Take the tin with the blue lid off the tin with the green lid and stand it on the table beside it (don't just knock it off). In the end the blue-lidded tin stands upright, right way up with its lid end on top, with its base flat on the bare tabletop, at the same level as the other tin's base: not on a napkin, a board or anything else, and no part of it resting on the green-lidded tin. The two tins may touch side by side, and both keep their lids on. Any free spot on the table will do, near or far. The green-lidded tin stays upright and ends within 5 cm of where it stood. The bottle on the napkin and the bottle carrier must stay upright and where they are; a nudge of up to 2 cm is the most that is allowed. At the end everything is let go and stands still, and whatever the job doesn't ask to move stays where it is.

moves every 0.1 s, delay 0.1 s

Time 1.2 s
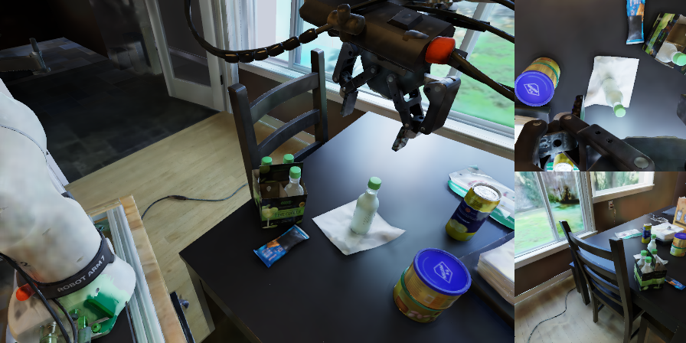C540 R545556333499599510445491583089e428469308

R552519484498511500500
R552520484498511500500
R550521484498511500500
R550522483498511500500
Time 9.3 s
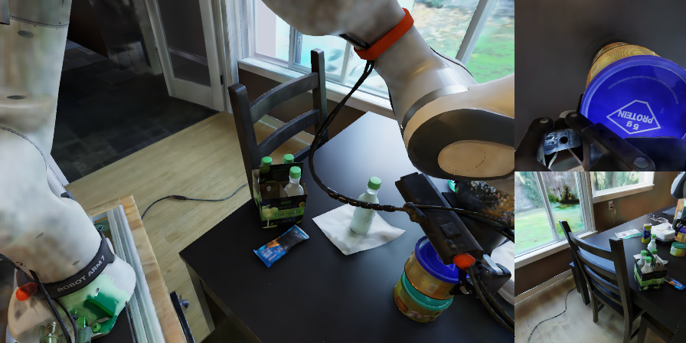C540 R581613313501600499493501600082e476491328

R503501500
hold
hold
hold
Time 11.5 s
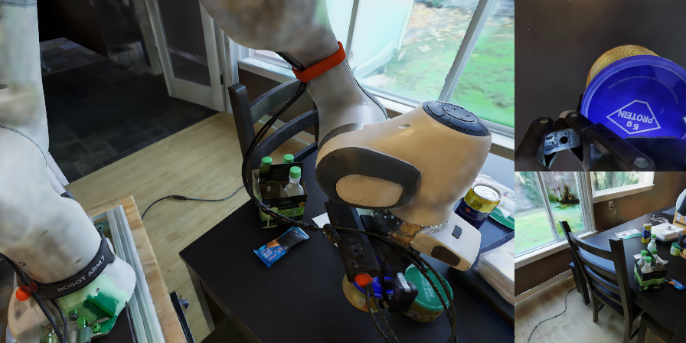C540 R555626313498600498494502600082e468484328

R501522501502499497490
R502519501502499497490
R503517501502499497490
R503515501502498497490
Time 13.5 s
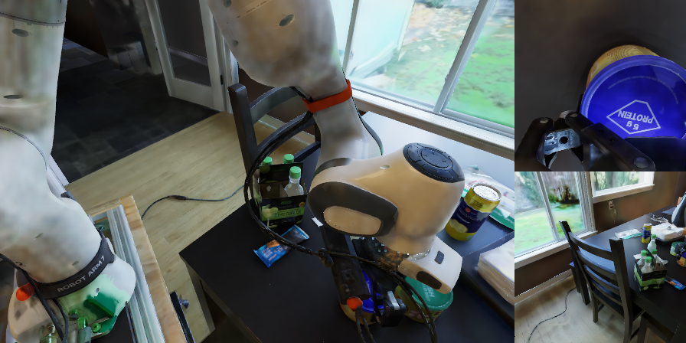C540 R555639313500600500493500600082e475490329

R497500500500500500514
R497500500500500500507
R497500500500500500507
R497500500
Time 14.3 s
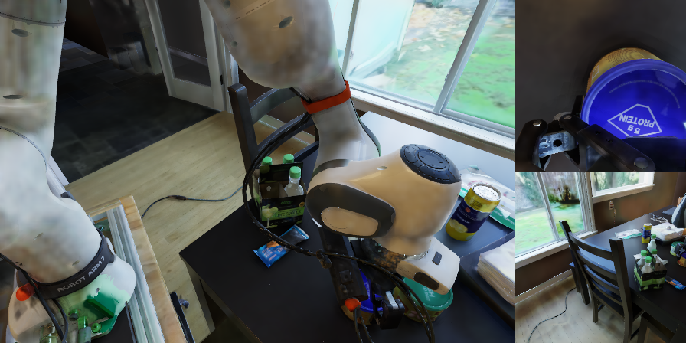C540 R555639313501600499493501600089e475490329

R500498501
R500498501
R500498501
R505497501
R509497501
R517492502
R525488502
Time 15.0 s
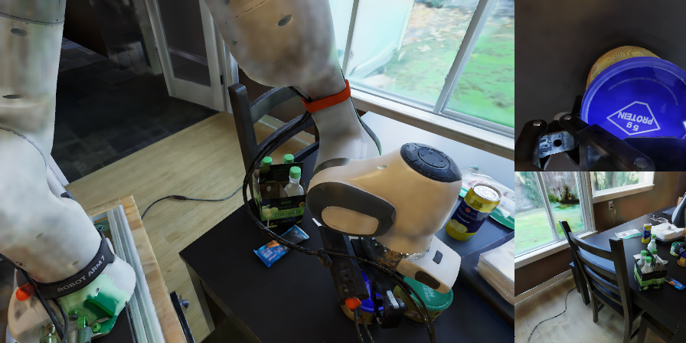C540 R556638313501600500493500600089e475490329

R527474502
R525463500
R519450497499501503500
R512440496498501503500
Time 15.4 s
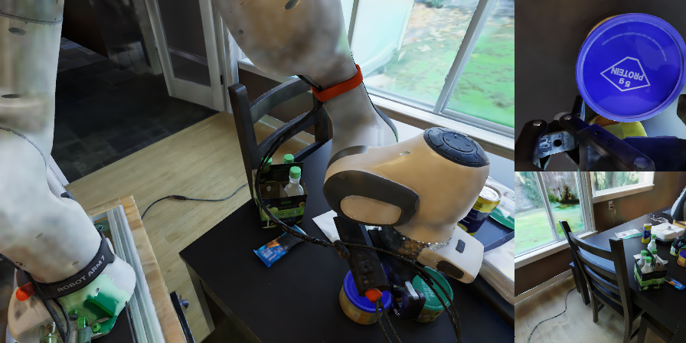C540 R563631315503600502492499600089e474489328

R505454497498501503500
R500471498497501503500
R496489498497501503500
R495500496496501504500
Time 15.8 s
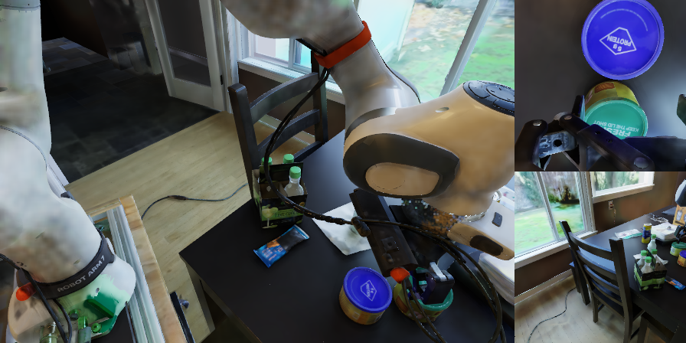C540 R566617315504600503491497600089e468484326

R495503496496501504500
R495503495496501504500
R498503496497501502500
R500502497
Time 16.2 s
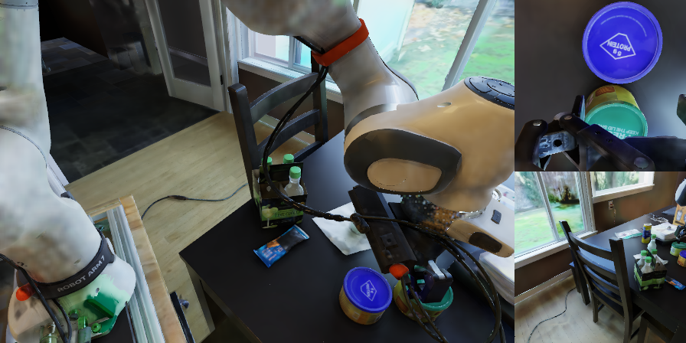C540 R565618315501600501492499600089e468484327

R502502498
R502501498
R503500499
R503500500
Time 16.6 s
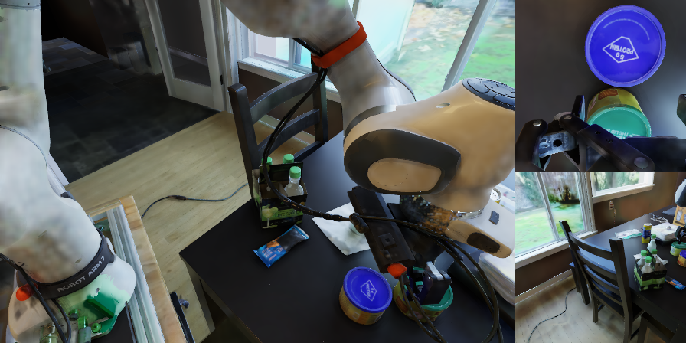C540 R564618314500600500492500600089e468484327

R503499500
R502499500
R501500500
hold
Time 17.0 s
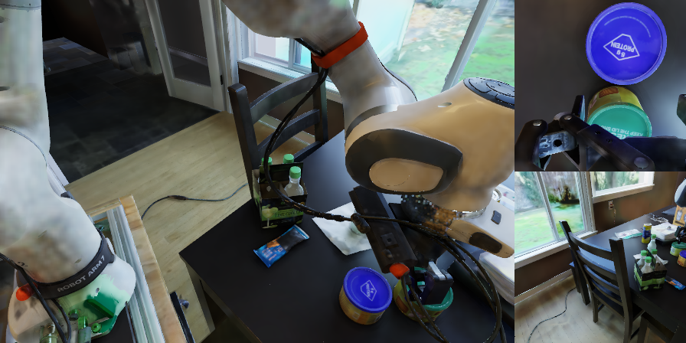C540 R565618314501600500492500600089e468484327

hold
hold
hold
hold
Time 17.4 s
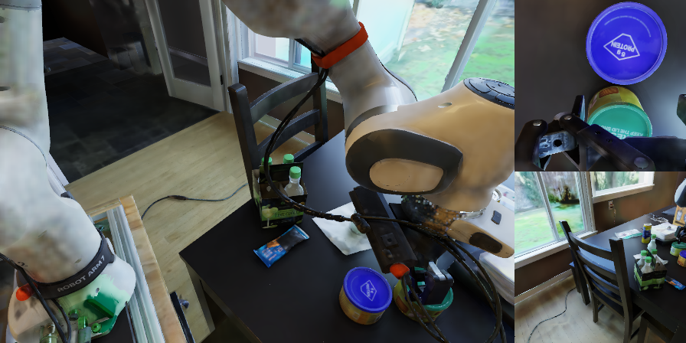C540 R565618314501600499492501600089e469485327

hold
hold
hold
hold
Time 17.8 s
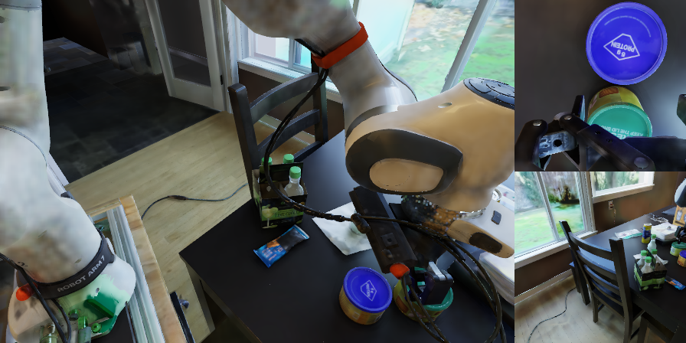C540 R565618314501600499492501600089e469485327

hold
hold
hold
hold
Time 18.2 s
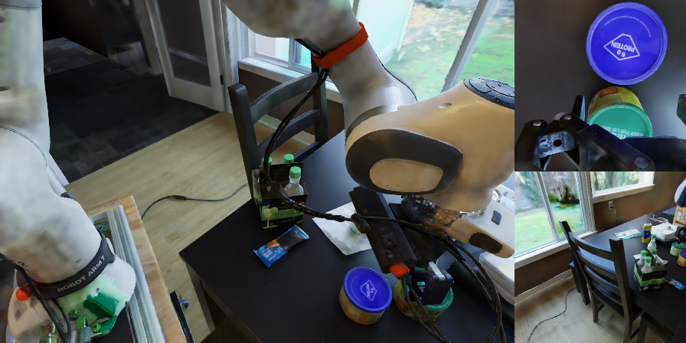C540 R565618314501600499492501600089e469485327

done
